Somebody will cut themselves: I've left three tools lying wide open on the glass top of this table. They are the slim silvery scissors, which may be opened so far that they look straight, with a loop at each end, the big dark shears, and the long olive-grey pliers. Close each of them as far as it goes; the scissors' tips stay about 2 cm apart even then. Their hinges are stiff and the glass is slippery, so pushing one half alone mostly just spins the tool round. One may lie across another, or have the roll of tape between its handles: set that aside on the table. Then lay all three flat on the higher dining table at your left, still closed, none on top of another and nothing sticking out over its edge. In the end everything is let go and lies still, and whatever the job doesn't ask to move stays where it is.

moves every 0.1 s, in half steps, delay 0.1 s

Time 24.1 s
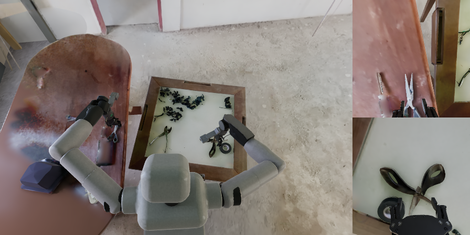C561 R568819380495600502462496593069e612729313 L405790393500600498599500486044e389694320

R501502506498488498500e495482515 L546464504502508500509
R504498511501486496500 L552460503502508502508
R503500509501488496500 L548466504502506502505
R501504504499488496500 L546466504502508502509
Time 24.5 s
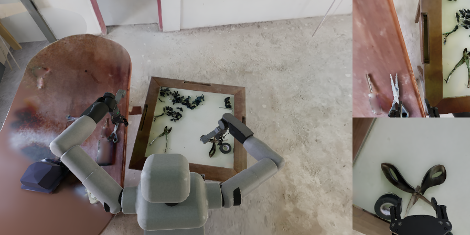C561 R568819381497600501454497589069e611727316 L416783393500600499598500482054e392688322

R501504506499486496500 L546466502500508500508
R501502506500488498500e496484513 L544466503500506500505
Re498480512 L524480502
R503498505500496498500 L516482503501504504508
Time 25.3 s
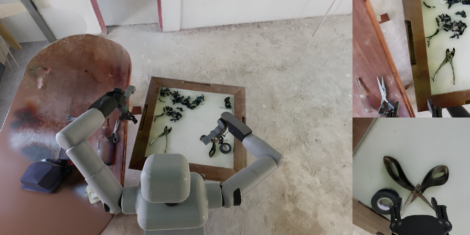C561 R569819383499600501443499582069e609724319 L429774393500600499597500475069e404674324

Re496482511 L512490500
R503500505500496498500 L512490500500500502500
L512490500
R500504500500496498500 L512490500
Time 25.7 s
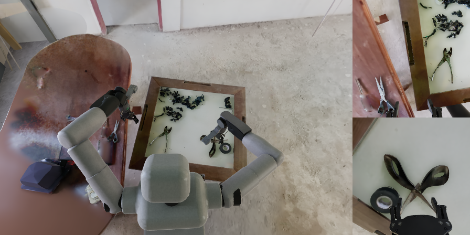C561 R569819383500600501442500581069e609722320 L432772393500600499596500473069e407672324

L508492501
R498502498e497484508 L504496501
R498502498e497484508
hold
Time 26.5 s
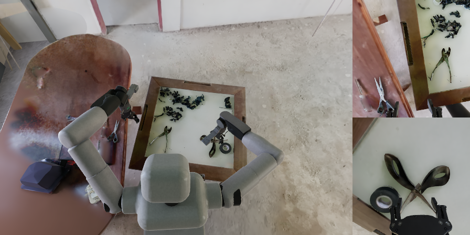C561 R569820383501600501440500580069e608721321 L433771393500600499596499472069e408672324

hold
hold
hold
L506506503500502502500e503504505
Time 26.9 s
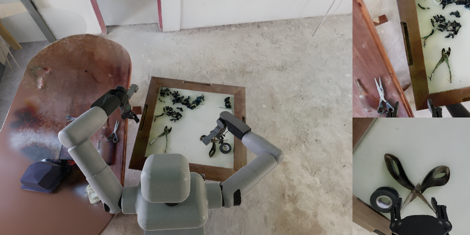C561 R569820383501600501440500580069e608720321 L433771393500600499596499472069e408672325

L518524511501506504500e509518520
L541550521501512506500e516540537
L565574525501516506500e525562553
L589594525501518506500e534582561
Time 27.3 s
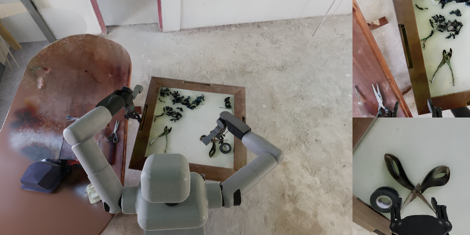C561 R569820383501600501440500580069e608720321 L437777397496600500594504467069e410677329

L607608516499520504500e538600561
L621616504498518498500e541612556
L625618491499512494500e543620544
L619614478497508493500e541620531
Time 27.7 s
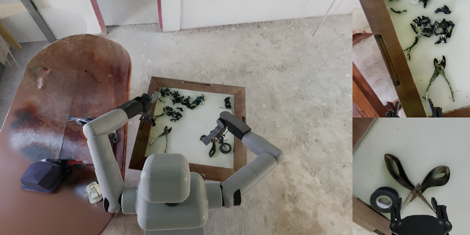C561 R569820383501600501440500580069e608720321 L458797401493600503590507456069e418696340

L609604468493504491500e541614519
L593588465493500491500e535600508
L568568469495498493500e526578502
L542542477497498495500e516548499
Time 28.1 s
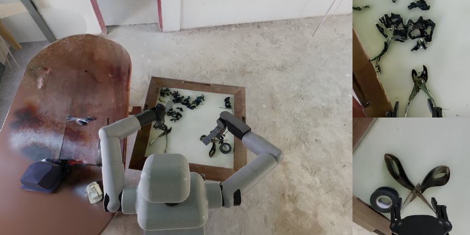C561 R569820383501600501440500580069e608720321 L477816396498600500589502454069e425716344

L518518489e506520499
L504504499
hold
hold
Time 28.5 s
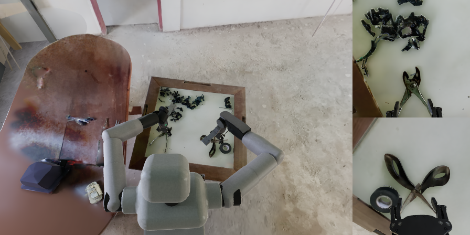C561 R569820383501600501440500580069e608721321 L481819394499600499589501454069e427721344

hold
R498524502500502500500 L502508500
R497546504500504500500 L502514502
R501546496 L502516500
R503532494 L502516500
R505516497498494500492 L502516500498502500500
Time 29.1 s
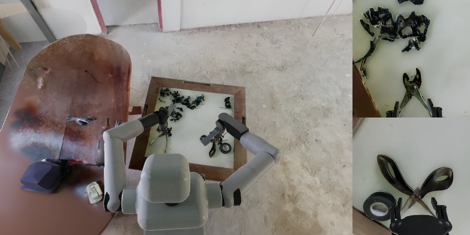C561 R569826384500600501442499581069e607723323 L481822394499600500589501454069e428723344

R507508497498488500492 L502518498
R508504499500486500463 L502516498
R508502501500486500467 L502514498
R510502504500492500469e497488506 L502510500
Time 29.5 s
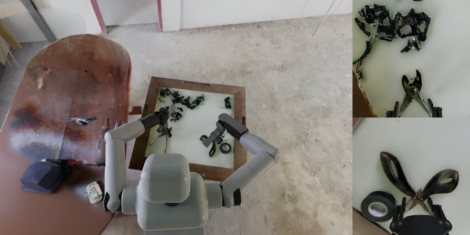C561 R570828384500600500435500576043e606723323 L481825394499600499589500454069e429724344

R510502504500496500485e497486506 L500508500
R506496503500498498493 L500508498
R502494502 L500508498
R503496505500498500540 L502508498
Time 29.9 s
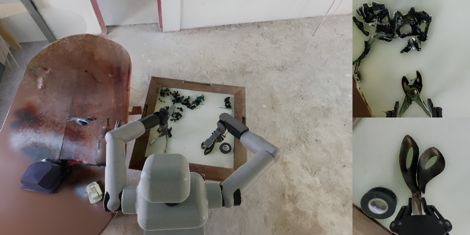C561 R571828385501600501434500575022e606722324 L481826394499600499589500454069e429725344

R505496505500498500540 L500508500
R516498515500500500536 L500506500500502500481
R525500522500500500517 L500506498500502500481
R521502518500500500476 L500504498500500500460
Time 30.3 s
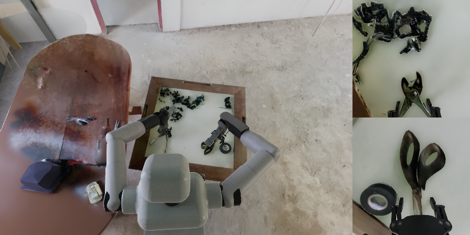C561 R573827387500600500433500574066e605721325 L481827395499600499588500453058e430726344

R510506510500500500471 L498504498500500500460
R503506505500500500460 L498504498500500500460
R500504500500500500460 L498502498500500500470e502492502
R500502498500500500468 L498502498500500500470e502492502
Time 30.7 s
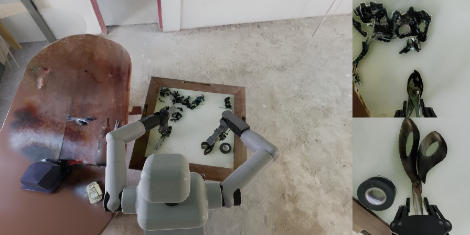C561 R575828389501600501433500574027e605722325 L482827395500600499588500453031e430726344

R500502498500500500478 L498502498500500502470
R500500498500500500478
R500500498500500500478
R500492498 L500494498
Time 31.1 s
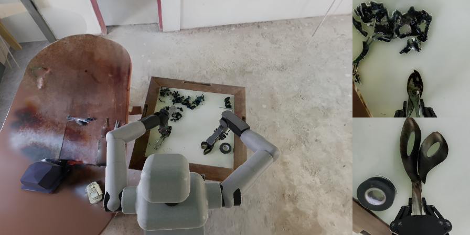C561 R575828389500600501433500574022e605722325 L481827395499600499588501453031e430725344

R502484498 L500486498
R502460502 L500460500
R499438504e512466492 L497436508
R499456506e507474497 L498450514
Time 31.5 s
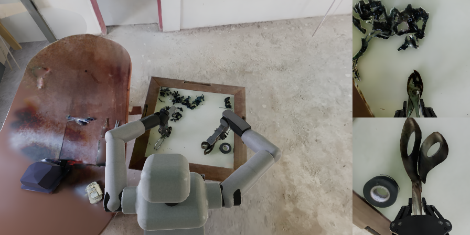C561 R575823388501600500433500574022e606720324 L481824393499600498588500453031e429723344

R503482507 L500476512
L501492504
L499494506
L499494506
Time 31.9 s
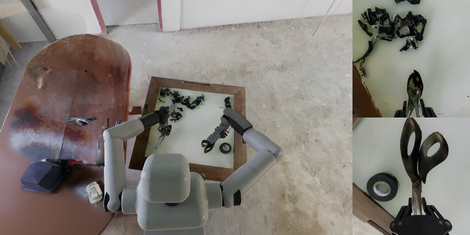C561 R575820389501600501433500574022e607717324 L481820393499600498588500453031e428720345

L499494506
L499494506
L501496504
hold
hold
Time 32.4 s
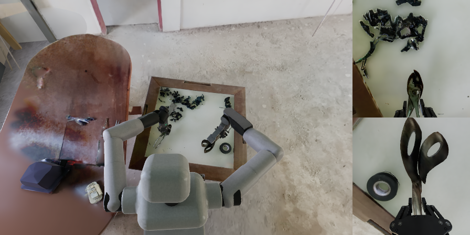C561 R576819389501600501433500574022e606717324 L481819394499600499588501453031e427720344

hold
R478500500500498500490 L477482502
R455500501 L457464503500498500490
R439500500500494502490 L442454504500496500490
R439500502500494502490 L442454504500496500490
R441500500 L445456503
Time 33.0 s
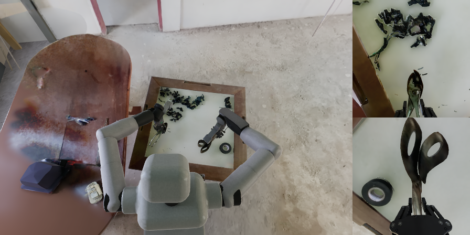C561 R568819389500600501432500574022e604717326 L473812394499600499589500455031e421715343

R441500500500494500490 L445456503502496500490
R441500500500494500490e473492528 L445456503e462450483
R441500500e471490530 L441456502500496500490e468446484
R443498502500494500490 L438454506
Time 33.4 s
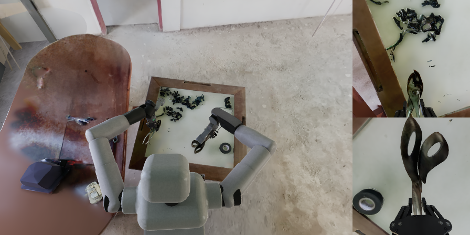C561 R557819389500600500431500572022e600717331 L463804395500600499590500457031e412708340

R443500502500494500490 L440456504500496502490
R443500502 L443458502
R441500500500496500490 L441460502500496500490e475452478
R441502500500494500490 L441466502500494500490e479452478
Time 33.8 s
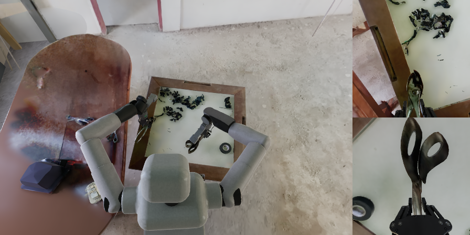C561 R546819389501600501429500570022e594717336 L451795395500600498591500459031e406701336

R443502500 L432468505
R443500500500496500490e461492526 L433480503502496502490
R441500500500494500490e459488526 L435486501500494500490
R444498505 L435492501498494498490e485472481
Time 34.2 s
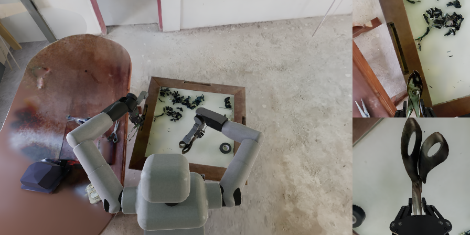C561 R535819389500600500427500568022e588717340 L439790396499600499592501462031e401695332

R444500505502496500490 L426494504
R443500500 L422498503502494502490
R441502498500496502490 L427502502500492502490
R441502500500494502490 L427504500498494500490
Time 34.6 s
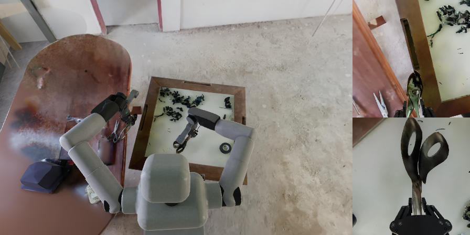C561 R524819389500600501426500567022e580717344 L425788397499600499594500465031e397692328

R441500500e450492520 L425502501500494500490
R441500498500496500490e448490520 L425502501500492500490
R446498505500494498490 L427502500498494500490
R445500503 L427502500500494502490
